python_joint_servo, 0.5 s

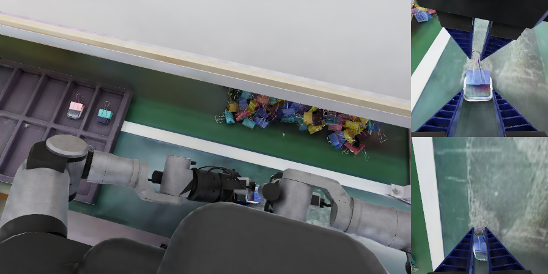R joints -54 -51 78 -121 -41 80 83, 272 -151 32, 17 -12 -98, -98 -8 -16, 20. L joints -46 40 -85 -97 -149 -11 -101, 258 -84 16, 14 -80 -58, -99 -17 0, 50. Camera 130 26 876, 31 8 -95, 25 -97 0
right.servo_j([-0.950, -0.888, 1.360, -2.109, -0.719, 1.404, 1.455])
right.gripper.move(0.020)
left.servo_j([-0.801, 0.695, -1.491, -1.693, -2.601, -0.190, -1.766])
left.gripper.move(0.050)

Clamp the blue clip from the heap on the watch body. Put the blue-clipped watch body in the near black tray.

right.servo_j([-0.984, -0.861, 1.359, -2.161, -0.743, 1.503, 1.503])
right.gripper.move(0.036)
left.servo_j([-0.800, 0.702, -1.488, -1.706, -2.601, -0.192, -1.766])
left.gripper.move(0.008)
